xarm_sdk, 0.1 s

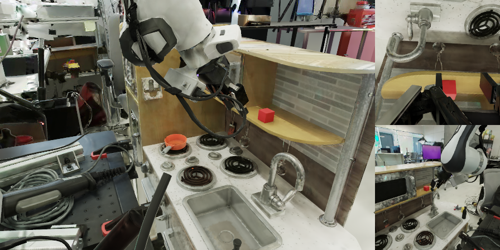R 619 53 292, 56 5 -82, -13 99 -2, 53. Camera 295 -485 534, 31 85 -42, 94 -34 0
arm.set_servo_cartesian([619.4, 53.3, 291.8, -178.3, 34.4, -171.5])
arm.set_gripper_position(510)

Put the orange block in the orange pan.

arm.set_servo_cartesian([634.2, 47.1, 295.7, -179.8, 35.0, -174.9])
arm.set_gripper_position(503)
